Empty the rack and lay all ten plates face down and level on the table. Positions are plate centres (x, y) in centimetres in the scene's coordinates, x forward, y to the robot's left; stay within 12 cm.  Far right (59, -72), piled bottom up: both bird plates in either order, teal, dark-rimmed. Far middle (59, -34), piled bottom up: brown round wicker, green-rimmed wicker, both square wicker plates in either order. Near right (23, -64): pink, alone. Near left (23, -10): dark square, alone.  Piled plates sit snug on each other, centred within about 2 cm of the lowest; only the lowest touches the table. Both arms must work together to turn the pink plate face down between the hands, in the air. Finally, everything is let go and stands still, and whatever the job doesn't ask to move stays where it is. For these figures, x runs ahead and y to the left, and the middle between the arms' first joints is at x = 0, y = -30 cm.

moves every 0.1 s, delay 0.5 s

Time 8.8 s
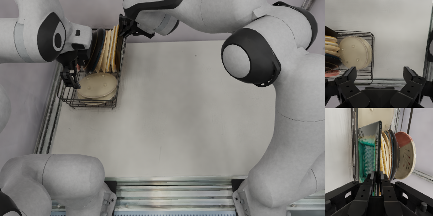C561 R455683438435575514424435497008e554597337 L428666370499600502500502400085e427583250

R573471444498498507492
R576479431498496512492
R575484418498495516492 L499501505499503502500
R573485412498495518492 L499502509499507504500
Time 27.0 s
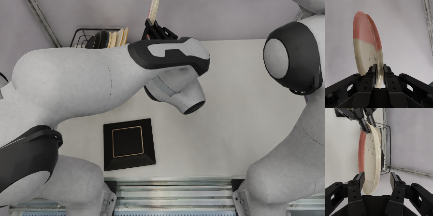C561 R497624434435576494424436508048e570582322 L486644408462495592414465463011e440576283

R499499495
R500497496501502499460
R500496496501502499460
R500496496501502499460
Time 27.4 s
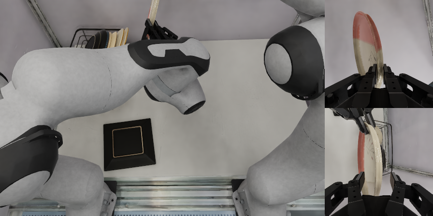C561 R493630432436577496423437510048e569581319 L486644408462495592414465463011e440576283

R500496496501502499468
R500497496501502500482
R500498496501501500488
R500499496500500501488
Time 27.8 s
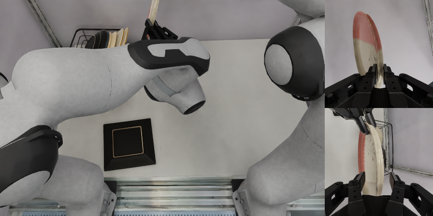C561 R493630432436577496423437510039e569581319 L486644408462495592414465463011e440576283

R500500496500500500488
R500500497
R499500497 L499502501
R499500497 L498502501
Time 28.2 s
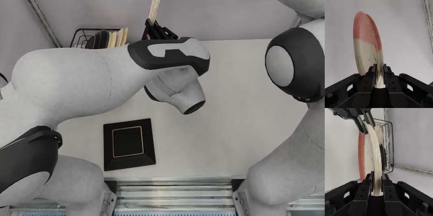C561 R493630432437578498423437511012e569581318 L486644408462495593414464463011e440576283

R499500497 L498502501
R499500497 L498502501
R499500497 L498502501
R499500497 L498502501
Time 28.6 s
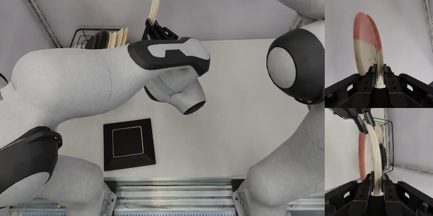C561 R493629431437578499423437512011e569580317 L487644408463495593414464463011e440576283

R499500497 L498502501
R499500497 L498502501
R499500497 L498502501
R499500497 L498502501
R499500497 L498502501
R502501497499499505490 L499501501501500504490
R505502497500499510490 L500501501501500508490
R511503496501498518490 L502501501502500516490
R516505496502498525490 L504502501503500523490
R520508496503499529490 L506503502504500526490
R523511496504499530490 L509506503505500527490
R522513497504499530490 L509508504505500526490
R521514497505499530490 L508507504505500526490
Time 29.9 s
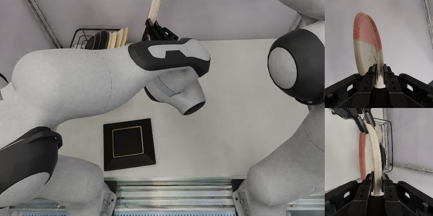C561 R494630431434575499425435512011e570580316 L486643408463494593416460464011e440576283

R519514498505499531490 L506506504505500526490
R518513498505499532490 L505505504505500527490
R515514499505498532490 L504505504505499527490
R514516500505497532490 L502506505505499527490
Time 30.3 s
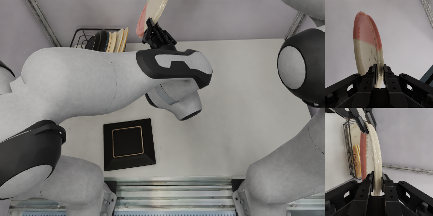C561 R499631430416555500445417511011e573579313 L488643407467482593430439463011e441576287

R512519501505497532490 L501507506505499527490
R511520502505497532490 L501508506505499527490
R509521502505497532490 L500508506505499527490
R509522501506497532490 L500508506505499526490
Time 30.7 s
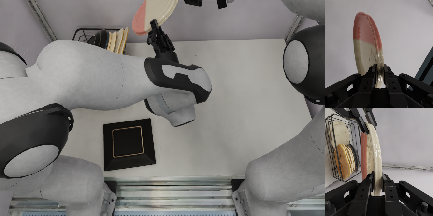C561 R505635429404528503472404508010e576579314 L491644406476470592451422462011e443577293

R507518502505498527490 L499506506505499521490
R505515502505498522490 L498505506504499517490
R504508502505498515490 L497502506504499509540
R503503502505498510490 L497499506504499504540
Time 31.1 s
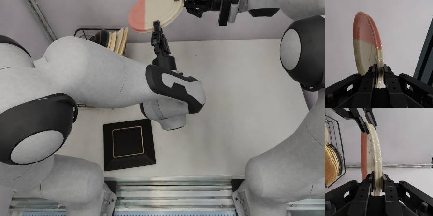C561 R508640428400499504501400506010e577582321 L492645406487461591476412459011e443577297

R503499502505498507490 L497497506504499501540
R503496504505499505490 L498501506502499500535
R505494504505499505490 L500505506500500500522
R505492505505499505490 L502509504499500501511
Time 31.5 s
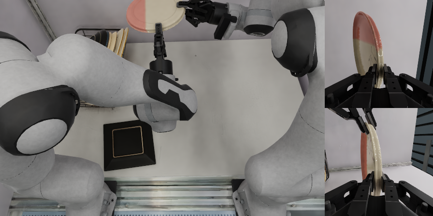C561 R510646428403476504524403504010e578587331 L493647406497458590496410457011e443578300

R506491506504499505490 L503511502
R505492508503500504490 L503513501
R503495508 L502511501
R500497506 L502508501
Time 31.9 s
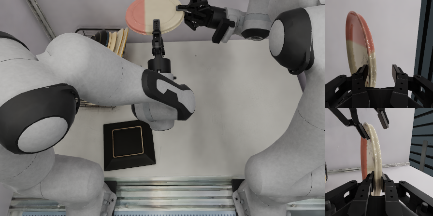C561 R509649427404473503527404504010e578589334 L492644407496454589498411454051e443578301

R498499503 L501504501
R497500501
R498500500 L501498500
L501499496
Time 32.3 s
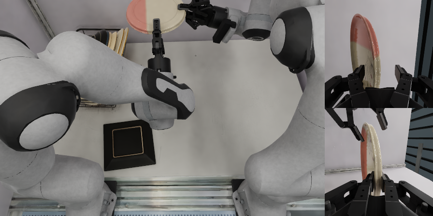C561 R511647428405470501530405501010e579590335 L492645407497454589499411454056e443578302

L500502491
L500508480
L501513470
L499518463
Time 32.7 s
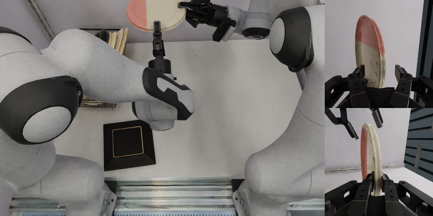C561 R511647429405469501531405500010e579591336 L492647408497455589499411455056e443578304

L497520459
L496516465
L494512472
L492507482
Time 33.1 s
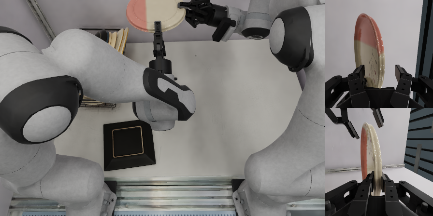C561 R511647429405469501531405500010e579591336 L493648406497454589499411454056e444579305

L491504488
L491503491500499497500
L491503491500499497500
L491503491499499497500
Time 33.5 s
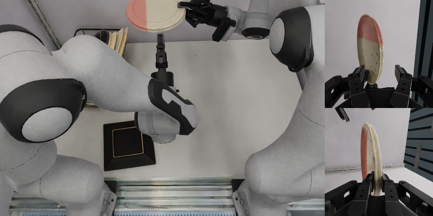C561 R511646429405469501531405500010e579591336 L495652397499454589500411454056e445579306

L493503492
L496501494
L498498496
L498496498
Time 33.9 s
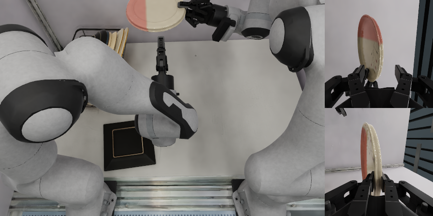C561 R510646429405468501532405500010e579591336 L495653396498454589501411454056e446579306

L499496500
L499496500
L499496500
R506500500 L495498501499498497500
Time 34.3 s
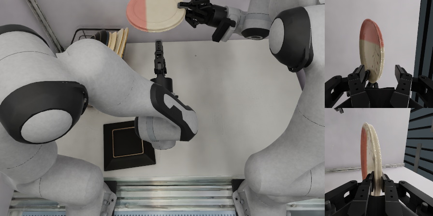C561 R511647429405469501531405500010e579591336 L493654395497455589499411455056e446579306

R513501501 L491500502496496495500
R533506500500499499490 L482507505491491488500
R550510498 L477512508486488483500
R563524480501490497490 L474515511482485478500
R569537465503483495490 L473514514481484476500
